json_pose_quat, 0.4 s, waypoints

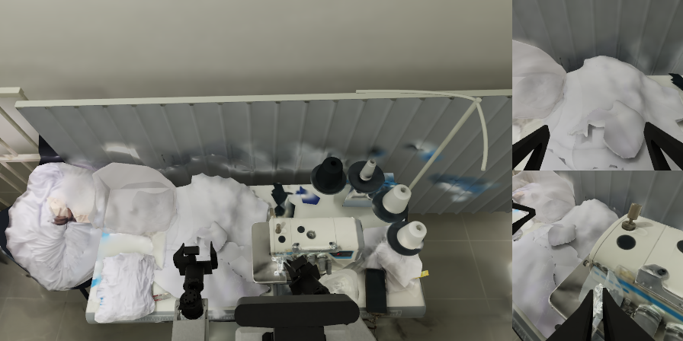R 372 -35 118, 73 52 -44, 58 -81 0, 9. L 450 257 80, 94 3 -34, 2 -100 -2, 89. Camera 66 53 1250, 49 0 -87, -2 -100 -1
{"right": {"position": [0.372, -0.035, 0.118], "rotation": [0.161, -0.809, -0.260, -0.502], "gripper": 0.009}, "left": {"position": [0.450, 0.257, 0.080], "rotation": [0.015, -0.818, -0.004, -0.575], "gripper": 0.089}}

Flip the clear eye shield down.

{"right": {"position": [0.373, -0.035, 0.114], "rotation": [0.156, -0.810, -0.259, -0.504]}, "left": {"rotation": [0.015, -0.818, -0.004, -0.576]}}
